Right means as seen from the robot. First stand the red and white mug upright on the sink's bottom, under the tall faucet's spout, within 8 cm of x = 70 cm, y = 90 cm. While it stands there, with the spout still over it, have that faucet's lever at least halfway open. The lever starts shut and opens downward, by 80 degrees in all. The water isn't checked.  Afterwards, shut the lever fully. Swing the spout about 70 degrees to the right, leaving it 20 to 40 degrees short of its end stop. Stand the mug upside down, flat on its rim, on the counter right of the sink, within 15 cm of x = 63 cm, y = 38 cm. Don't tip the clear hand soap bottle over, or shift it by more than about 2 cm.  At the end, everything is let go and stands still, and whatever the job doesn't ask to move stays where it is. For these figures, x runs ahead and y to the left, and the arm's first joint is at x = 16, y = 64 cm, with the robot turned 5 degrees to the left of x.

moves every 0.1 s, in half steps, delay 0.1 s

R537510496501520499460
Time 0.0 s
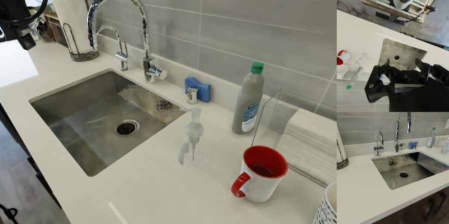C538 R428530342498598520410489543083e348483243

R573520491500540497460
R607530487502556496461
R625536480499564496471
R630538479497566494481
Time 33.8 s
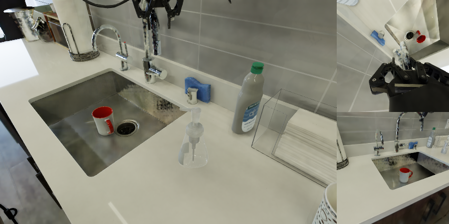C538 R490544412495593537401500487052e404476309

hold
hold
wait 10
R499490460
R501478424
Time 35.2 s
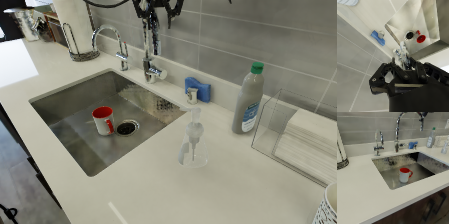C538 R490544412495593537401500487052e404476309

R483488402503496500492
R464500392506494500492
R432528399510490502493
R411552411511488503500
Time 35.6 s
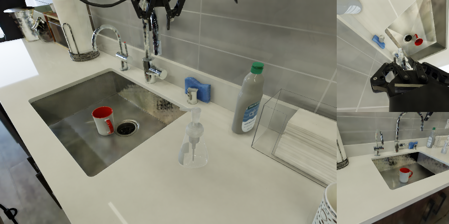C538 R491541402494592538401499486044e401473304

R394580431514486501500
R388598445516484499500
R388614464517482501500
R393622478518482499500
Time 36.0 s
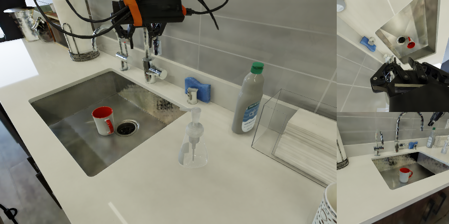C538 R478550392486589543403496477043e391469296

R404628498518482499500
R413634512516484499500
R421636523516482499500
R429640532514482501500
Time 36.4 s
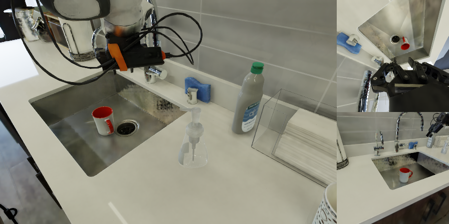C538 R460571391477584550406495465043e388468294

R437646538514482501500
R442650540513482502500
R446656539513482502500
R450658537513480502500
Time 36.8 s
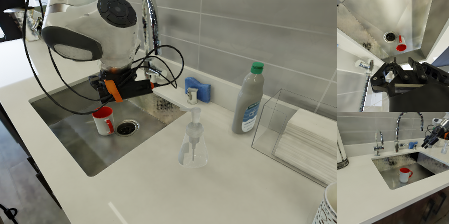C538 R447590396468578554411495455043e394471301

R457662533511480503500
R465664532511482503500
R477660532510484502500
R486658529507484502500
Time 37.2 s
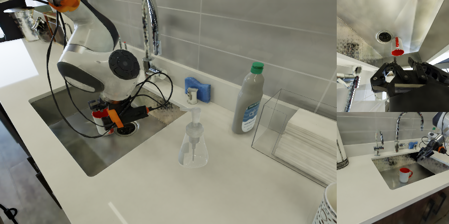C538 R438609400460572556416494447043e403476311

R497644524506488500500
R506634519504492499500
R512594513
R517560509
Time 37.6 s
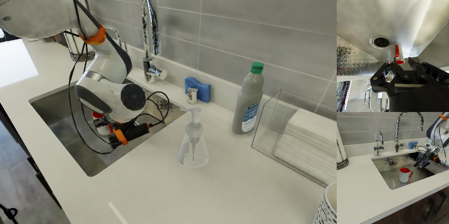C538 R434630403453568556420494440043e415488322

R517532506
R515516505497502494500
R513512502497502494500
R511512498497502494500
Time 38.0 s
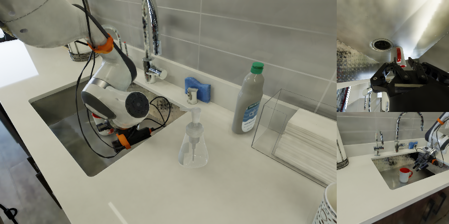C538 R435635404453568556420494440043e418492324

R507512496
R504512496
R502510496
R500508497
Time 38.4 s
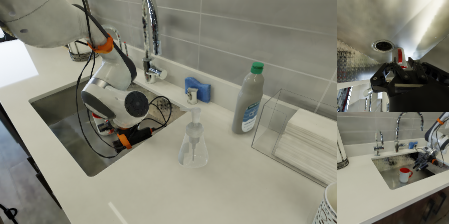C538 R436636404455569556420496440043e418492325

hold
hold
hold
hold
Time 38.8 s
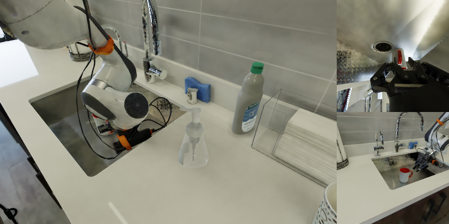C538 R436636403455569556420496440043e418493325

hold
R491524514
R480550526
R473572536
R468586540
R471580537
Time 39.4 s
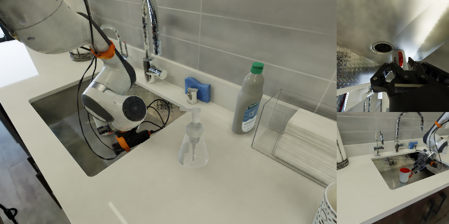C538 R434640406455569557419496441043e419495327

R479570533
R487552528
R492538524
R498522515
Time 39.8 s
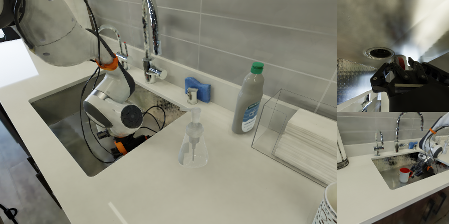C538 R429652411454569556420495440043e422504333

R499512511
R501506507499500499490
R501502504499500499490
R500502503499498499489
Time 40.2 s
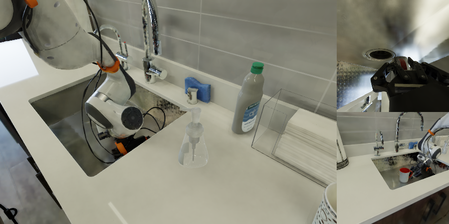C538 R429653412454569556420495441040e423506334

R497504503
R497504500499498499468
R497504500500500500470e506504497
R499504499499500501474e507504496
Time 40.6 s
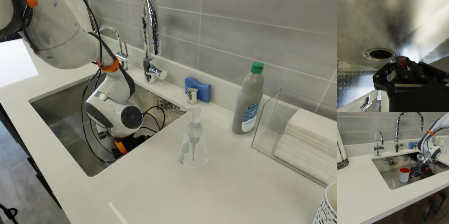C538 R429654413455569556420496440022e423506334

R501502499499500501481
R501502499499500501481
R501502499499500501481
R503494497
R503484494
R503462494
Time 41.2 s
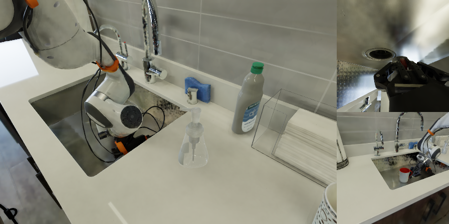C538 R429654413455570556420496440019e423506334

R503440494
R505404493
R503372492
R501342486
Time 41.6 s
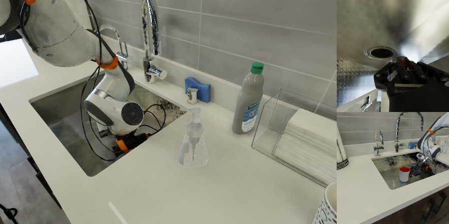C538 R430651413455570555420496440019e422504333

R498324477
R490356474503500506490
R483396472501500507490
R479436471501498507490
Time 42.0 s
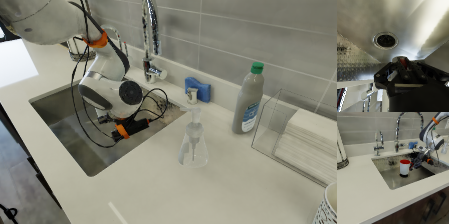C538 R433634414457571556419498441019e416494328

R477460475500498508490
R480468481501498510490
R484466485502498509490
R489464488501500507490
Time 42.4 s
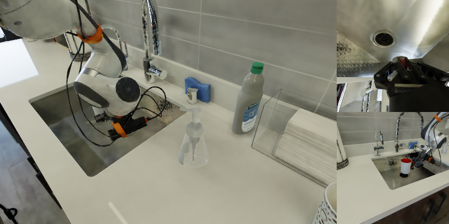C538 R431631412456571555420497440019e414490325

R495468491
R496478496
R496490498
hold
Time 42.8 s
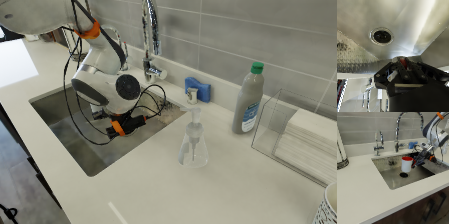C538 R431627411455569556420495441019e413488323

R499508501
R501508504
R503508506
R503506506
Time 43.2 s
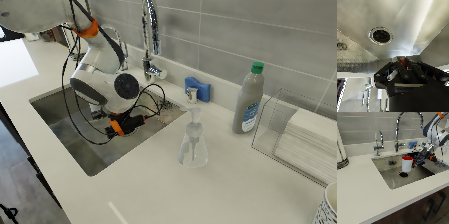C538 R430626410454569556420495441019e412487323

R503506506
R503506506
R503506506
R503506506
R503506506
R503506506
R503504506
R503502503
hold
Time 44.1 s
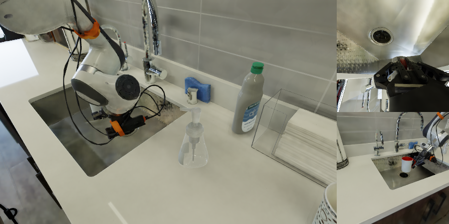C538 R430627411454569556420495441019e413488323

hold
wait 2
R511458476484498488490
R520414457468496477490
R528370442456496467490
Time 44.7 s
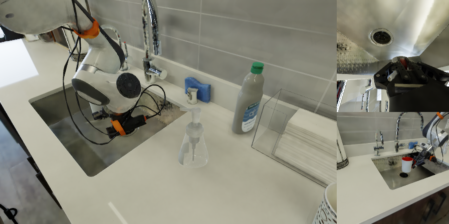C538 R431627410454571554420494440019e413488323

R527336435454496461490
R522330420454498458490
R518340407454500458490
R516364393452500460490
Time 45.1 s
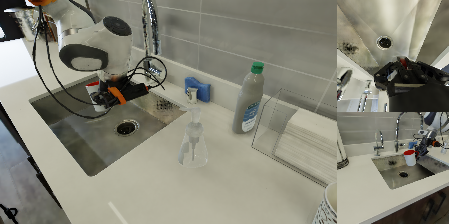C538 R438610404467589532423493437019e400477315

R518382386454498461490
R521400383454498461490
R522410385454498461490
R524414386455496460490
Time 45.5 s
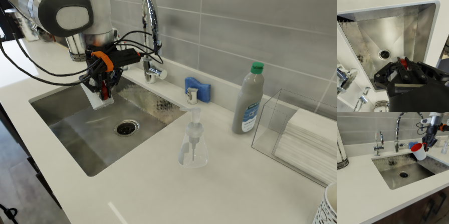C538 R444590388490599503423494436019e388470301

R524416389455496460490
R525420391457494458490
R526426392455492457490
R530438394455492457490
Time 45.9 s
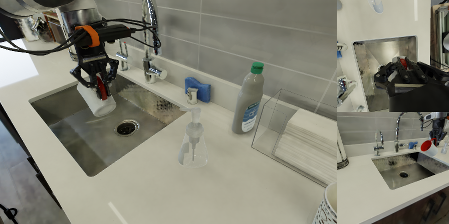C538 R450579372512597478424495435019e382468294

R536450394455492457490
R545466392457492456490
R550476389457492456490
R555486388457490456490
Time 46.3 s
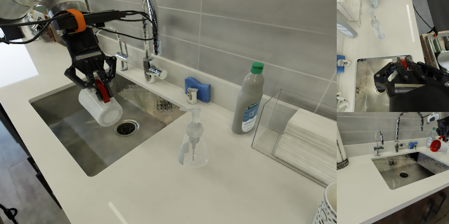C538 R456572359532585459425496434018e379467292

R555488388455490457490
R555490388454490455490
R556492389454490455490
R557496394454490455490
